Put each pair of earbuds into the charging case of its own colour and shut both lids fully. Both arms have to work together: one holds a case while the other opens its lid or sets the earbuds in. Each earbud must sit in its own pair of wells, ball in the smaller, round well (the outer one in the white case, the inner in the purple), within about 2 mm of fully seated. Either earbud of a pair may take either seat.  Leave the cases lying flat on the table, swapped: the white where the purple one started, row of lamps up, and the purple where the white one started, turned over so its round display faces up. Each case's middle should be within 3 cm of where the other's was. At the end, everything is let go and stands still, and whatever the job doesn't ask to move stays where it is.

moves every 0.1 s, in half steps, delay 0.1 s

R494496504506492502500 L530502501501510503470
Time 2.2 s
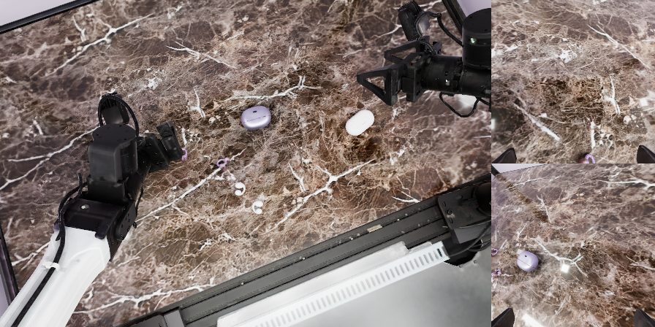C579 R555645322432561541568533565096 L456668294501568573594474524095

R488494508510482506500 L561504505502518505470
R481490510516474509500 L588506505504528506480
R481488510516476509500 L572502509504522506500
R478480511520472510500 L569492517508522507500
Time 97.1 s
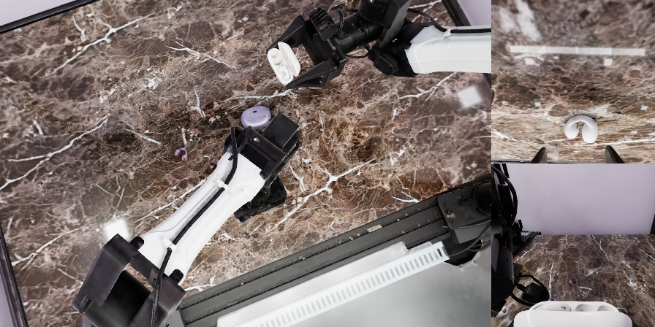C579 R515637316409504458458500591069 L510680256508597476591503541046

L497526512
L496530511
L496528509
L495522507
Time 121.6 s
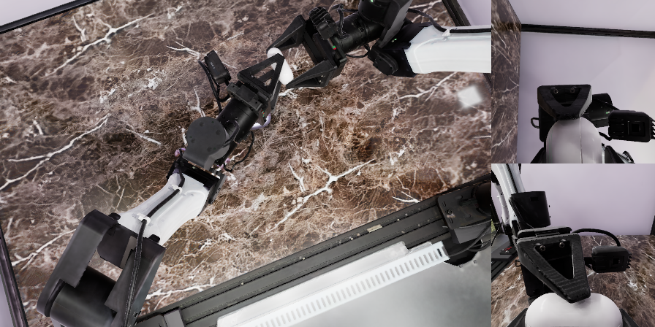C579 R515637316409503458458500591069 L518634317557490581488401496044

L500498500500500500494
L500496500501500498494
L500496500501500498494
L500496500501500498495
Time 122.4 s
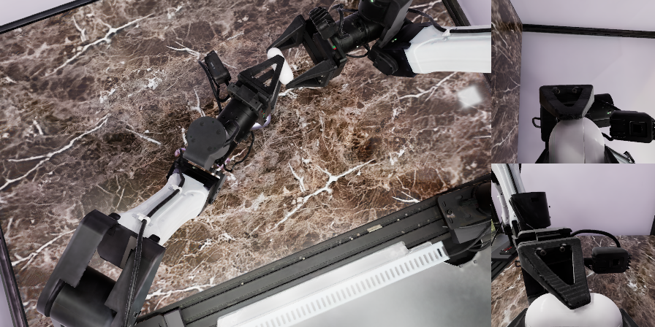C579 R515637316409503458458500591069 L518635318557490581488401497039

hold
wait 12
R500500500500500500522
R500500500500500500522
R500500500500500500516
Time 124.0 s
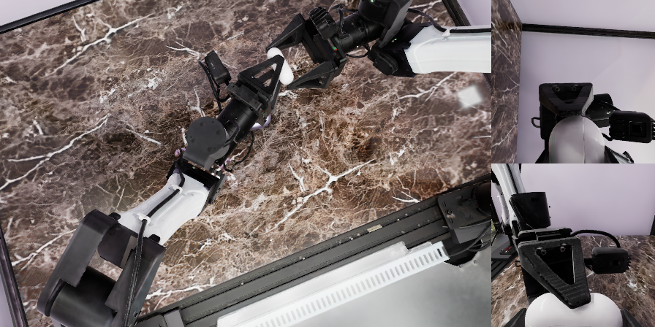C579 R515637316409503458458500591081 L518634318557490581487401497039

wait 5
L478504489
L457508478
L440514467500500504500
L428512458500502506500
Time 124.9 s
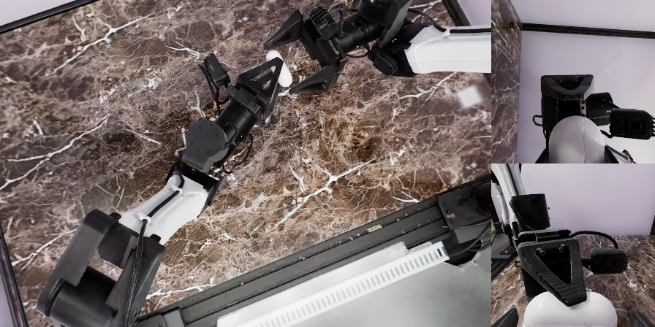C579 R515637316409503458458500591090 L517637316558491581488401498039

R496510499496512488500 L429488456506508517500
R493520495492522477500 L438466451511514530500
R492526493487532469500 L451464446513520542500
R490518487486536464500 L458484438508522551500
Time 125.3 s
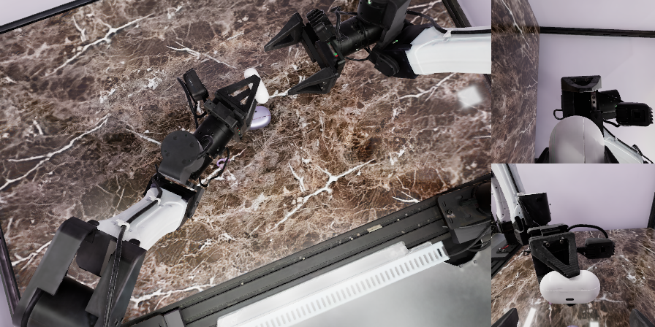C579 R515640317408508463463505593090 L508641311560498580496400500039

R486512486486538464500 L462514435501524556500
R484516485487538462500 L462540435495524561500
R486524486484540459500 L460550434492524562500
R489530489482542458500 L459554432490524563500
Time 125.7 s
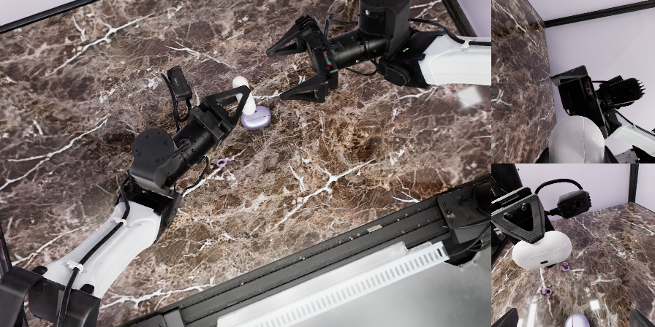C579 R513643315405522478481515597090 L503639303566508575518402495039

R493530491480544458500 L457554429490524563500
R495528491480544458500 L456554426490524563500
R497526492480544459500 L455556424490524563500
R497522492482544460500 L453556423490524563500
